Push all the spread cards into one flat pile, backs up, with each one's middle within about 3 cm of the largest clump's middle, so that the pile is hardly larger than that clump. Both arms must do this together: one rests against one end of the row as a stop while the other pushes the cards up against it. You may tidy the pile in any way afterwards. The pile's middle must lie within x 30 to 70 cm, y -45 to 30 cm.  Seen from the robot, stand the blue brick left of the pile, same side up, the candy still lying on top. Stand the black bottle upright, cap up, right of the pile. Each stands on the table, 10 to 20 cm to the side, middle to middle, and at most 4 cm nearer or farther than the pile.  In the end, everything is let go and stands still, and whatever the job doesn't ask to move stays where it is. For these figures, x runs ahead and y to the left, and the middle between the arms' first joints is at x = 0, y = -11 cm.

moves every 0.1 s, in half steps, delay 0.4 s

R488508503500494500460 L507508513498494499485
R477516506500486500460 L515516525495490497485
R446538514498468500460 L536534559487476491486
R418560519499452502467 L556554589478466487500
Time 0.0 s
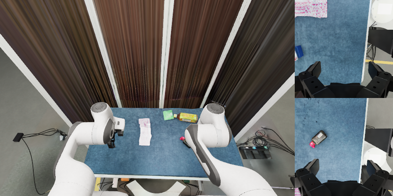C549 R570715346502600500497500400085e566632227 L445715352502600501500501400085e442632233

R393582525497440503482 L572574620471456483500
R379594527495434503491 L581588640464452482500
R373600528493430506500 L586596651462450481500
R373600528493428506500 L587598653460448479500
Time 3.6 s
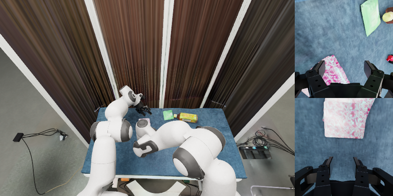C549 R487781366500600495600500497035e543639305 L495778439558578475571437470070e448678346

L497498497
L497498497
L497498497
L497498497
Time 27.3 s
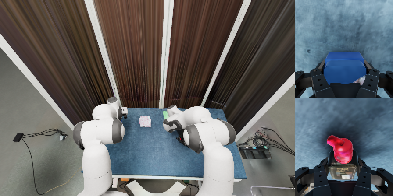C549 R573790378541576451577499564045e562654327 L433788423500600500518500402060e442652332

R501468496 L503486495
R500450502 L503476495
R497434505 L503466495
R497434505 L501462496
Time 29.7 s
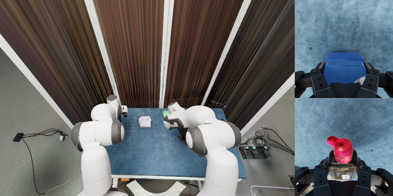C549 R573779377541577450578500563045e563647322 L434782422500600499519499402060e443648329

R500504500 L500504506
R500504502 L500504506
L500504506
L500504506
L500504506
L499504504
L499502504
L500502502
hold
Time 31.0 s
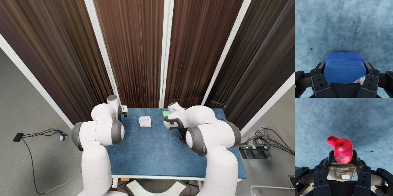C549 R573779377541577450578500563045e563648322 L434782422500600499519499402060e443649329

R464488536529500524490 L525498510
R447478553544500534490 L536500513
R437466560555498544490 L548500519
R434454556559498547490 L553502521
R432450550560498549490 L557502520
R431452547561500546490 L559502520
R429462547561500546490 L558502518497494503490
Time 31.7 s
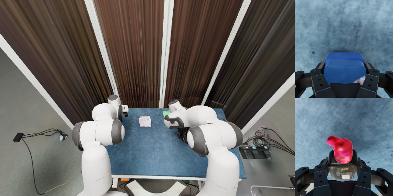C549 R568780385531587461578500563045e564646320 L436782424501600500517500402060e443649330

R428470549561500546490 L556502519497494503490
R425480552559500547490 L552502518497494503490
R426488558559500545490 L547502515497496503490
R424498565558500543490 L538504511495496503490
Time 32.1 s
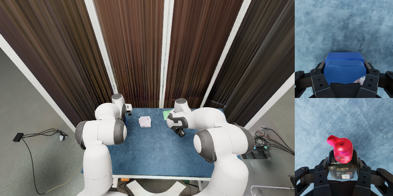C549 R557775397507599490578501563045e568639312 L444782427501600502516501401060e445651331

R422510574561500544490 L531508509495494503490
R422520576557500543490 L522510505495494503490
R425526579555502546490 L517512502497494503490
R434528573546504542490 L512512499497494503490
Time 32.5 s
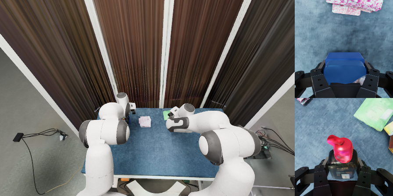C549 R545771408481596521577502563045e573639311 L451783430502600502516502401060e448653332

R439526569542502537490 L510512498497494503490
R448528555532502527490 L510512498497494503490
R459528540524500521490 L510512499497494503490
R467526525518498512490 L510514499499494502490
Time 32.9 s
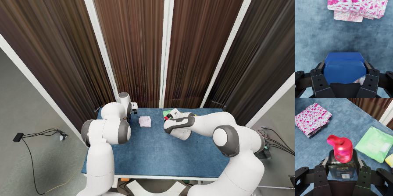C549 R534772418462581546577500564045e590650320 L454784432502600501516501401060e449655334

R475520515512498507490 L510514499499494502490
R482514509511498503490 L510512499499494502490
R485512504509498502490 L510510499499494502490
R485504500508498500490 L509506502500494502490
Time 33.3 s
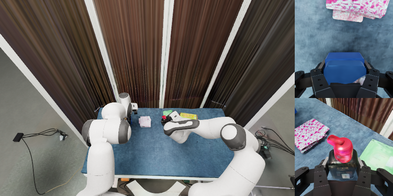C549 R529778425453568556578502563045e604670328 L454786431502600500516500401060e449656335

R487502499508496498490 L509506502
R487498497508496498490 L509506502
R487498497508496498490 L509506502
R487500497508496498490 L509506502
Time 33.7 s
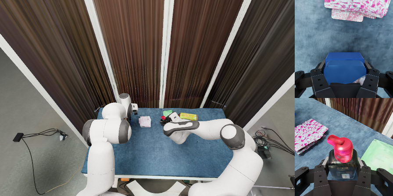C549 R528781427452566558578503562045e606677330 L454788431502600500516499401060e449657335

R487500497508496498490 L508506500
R488502495506498499490 L508506500
R490502494 L508506500
R495502495 L506504499
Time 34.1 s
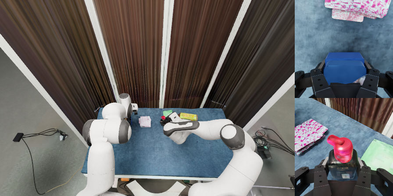C549 R528781427452566558578502562045e607678330 L454788431501600500517499401060e449657335

R497500495 L504504499
R499498496 L501504498
R501498496 L500504498
R501498496 L500504498
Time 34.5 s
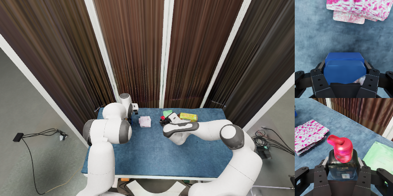C549 R527782427451564559577500563045e607679331 L455788432501600500519500402060e450657335

R501498498 L500504498
R501498498 L500504498
R501498498 L500504498
R501498498 L500504498
R501498498 L500504498
R501498498 L500504498
L500504498
L500504498
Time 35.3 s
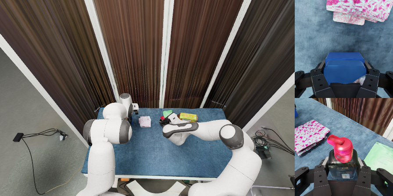C549 R526782427451564560577500563045e606679331 L455788432501600500519500402060e450657336

L500504498
L500504498
L500504498
L500504498
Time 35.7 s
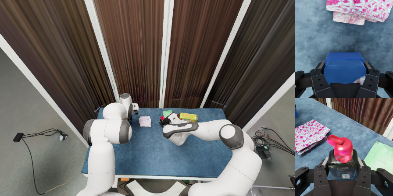C549 R526782426452564559578500563045e606679331 L455788432501600500519500402060e450657336

L500504498
L500504498
R500500500500500500540 L500504498499500502525
R500500500500500500540 L500504498499500502525
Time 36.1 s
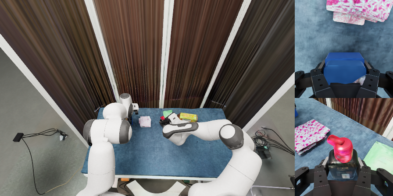C549 R526781426452564559578500563045e606678331 L455788432501600500519500402060e450657336

R500500500500500500540 L500504498500500500525
R500500500500500500534 L498502499500500500519
R498502500498500500521 L492496502500500500506
R498502500498500500508 L490488502
L490486502
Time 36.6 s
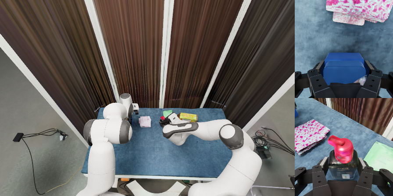C549 R526781426452564560578500563057e606678331 L456788431501600500519500402073e450657336

L494488500
L499490494
L500492492
L502494491
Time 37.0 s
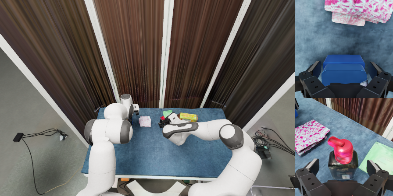C549 R526781426452564560578500563085e606678331 L456790432500600500519500402085e451658336

L502494491
L502494491
R512490491 L500476494
R520478480 L501458496
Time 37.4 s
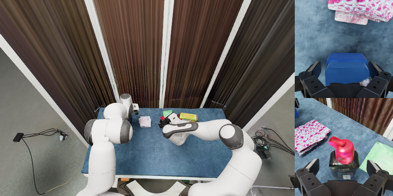C549 R526781426452565559577500563085e606678331 L455789432500600501519501402085e451658336

R532460463 L501434496
R542444446 L501416496
R544416437 L499396494
R541394434 L498384492
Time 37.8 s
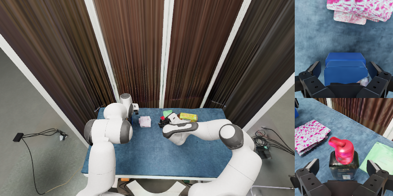C549 R526781426452565559577500563085e606677330 L455788432500600500519500402085e451657336

R532388440 L496388491
R525390444 L495396489
R517416454 L493426489
R511438462 L493452489
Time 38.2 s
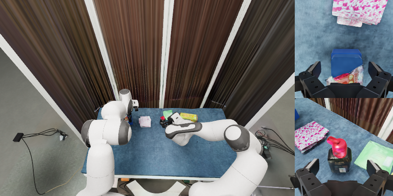C549 R532774423453565560578500562085e609670325 L456776433501600499519499402085e450652332

R505464472 L494482491
R499480482 L494500491
R497488486 L494508491
R496490491 L494510493
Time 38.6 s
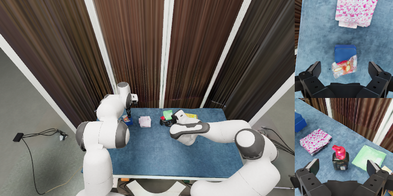C549 R536759417452565559578501562085e611658315 L456760433502600500519499402085e449645325

R498488492 L492508494
R499488494 L493506496
R499488494 L495506495
R499492496 L496504499
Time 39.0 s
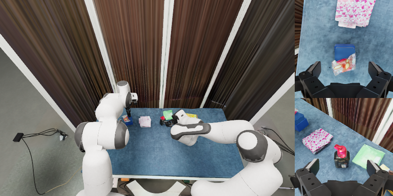C549 R536757415453566559578500562085e611654312 L456757432502600500519499402085e449644324

R499496496
hold
hold
R497500503
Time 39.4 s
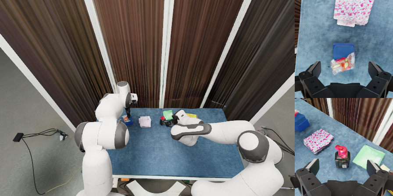C549 R536756415452565559578500563085e611654311 L455758431501600499519499402085e449644324

R497500503
R497500503
R497500503
R497500503
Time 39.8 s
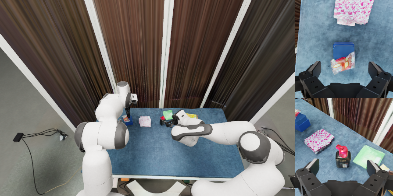C549 R536756414452565559577500563085e612654310 L455758431501600499518499402085e449644324

R499500504
R499500504
R499500504
R499500504
R499500504
R499500504
R501500504
R501500504
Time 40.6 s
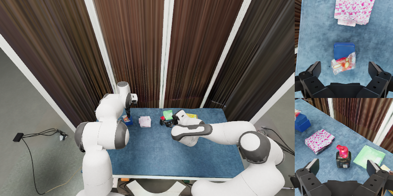C549 R536756414452565559577500563085e612654310 L455759432501600500518500402085e449644324

hold
hold
hold
hold
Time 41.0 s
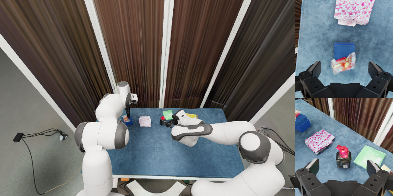C549 R536756414452565559577501563085e612655311 L455758432501600500519500402085e449644324

hold
hold
hold
hold
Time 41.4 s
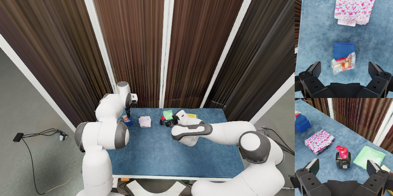C549 R536756414452565559578501563085e612655311 L455758432501600500519500402085e449644324

hold
hold
hold
hold
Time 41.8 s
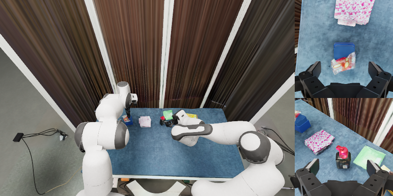C549 R536756414452565559578501563085e612655311 L455758432501600500519500402085e449644324

hold
hold
hold
hold
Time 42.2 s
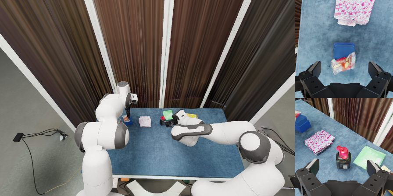C549 R536756414452565559578500563085e612655311 L455758432501600500519500402085e449644324

done
